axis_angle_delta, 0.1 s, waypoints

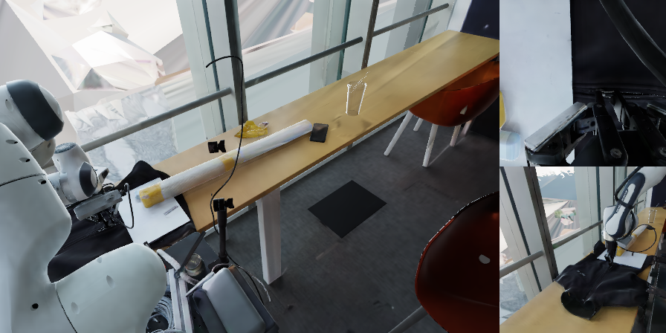R 593 -40 37, 0 0 -100, -2 100 0, 17. Camera -299 -121 863, 65 -39 -66, -57 -82 -7

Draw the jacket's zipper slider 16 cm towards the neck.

position: 0.0 1.0 0.0; rotation: 0.91 -0.11 0.41 0.4; gripper: 0.0
